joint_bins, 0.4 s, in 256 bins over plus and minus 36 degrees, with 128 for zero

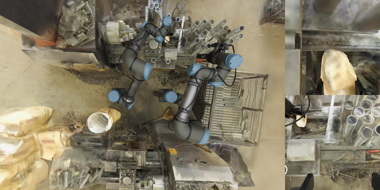R joints -105 -63 -110 -75 97 -14, 349 -479 1309, 42 0 -91, 0 -100 0, 88. L joints -118 -139 -64 -56 80 -32, 655 -267 973, 11 -25 -96, 5 -97 26, 46. Camera 71 12 2145, -6 -1 -100, 1 -100 1

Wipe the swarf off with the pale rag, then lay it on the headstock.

128 128 128 128 128 128 255 147 144 126 110 127 149 18
